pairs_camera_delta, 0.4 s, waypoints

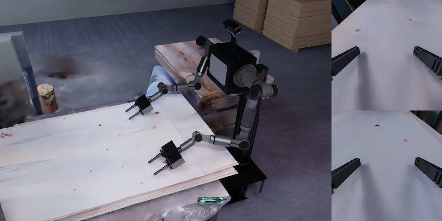R -265 28 2091, -84 55 0, -35 -53 77, 92. L -72 324 1659, -83 55 1, -35 -53 77, 92. Base. Camera 1328, 0 -83 -56

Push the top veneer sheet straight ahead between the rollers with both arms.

R: position x=-19 y=+4 z=-6 grip=-1 | L: position x=-20 y=+4 z=-6 grip=+1 | base forward=+0 left=+0 turn_left=+0.0
